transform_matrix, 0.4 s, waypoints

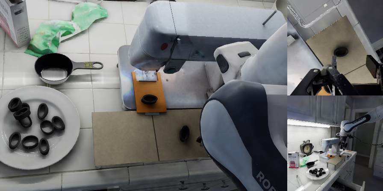R 628 -97 178, 2 -3 -100, -86 51 -3, 55. Camera 457 198 709, 41 -27 -87, -12 -96 25
matrix: -0.510 -0.860 0.020 0.628 -0.860 0.509 -0.029 -0.097 0.015 -0.031 -0.999 0.178; gripper: 0.055

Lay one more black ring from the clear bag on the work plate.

matrix: -0.495 -0.869 -0.004 0.610 -0.869 0.495 0.002 -0.091 0.001 0.005 -1.000 0.182
